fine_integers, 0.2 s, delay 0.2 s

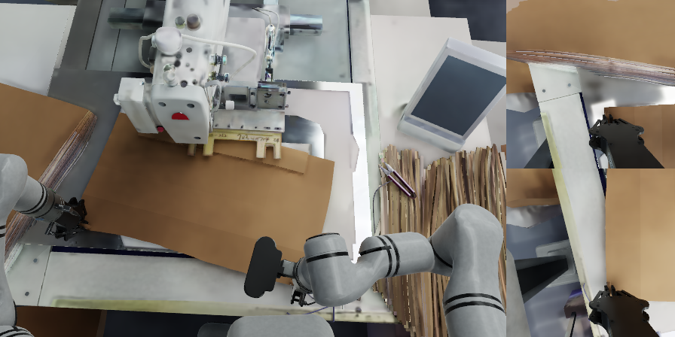R 191 -50 27, 0 1 -100, 98 -21 -1, 9. L 297 427 35, 0 -1 -100, 98 -21 0, 9. Camera 116 42 881, 36 2 -93, 4 -100 0
19125,-4974,2684,-24362,-19673,-38,924,29694,42686,3530,24364,19713,-46,903

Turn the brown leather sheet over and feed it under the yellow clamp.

20665,-6782,10231,-23526,-20574,77,0,27349,41715,10219,23710,20664,-72,0
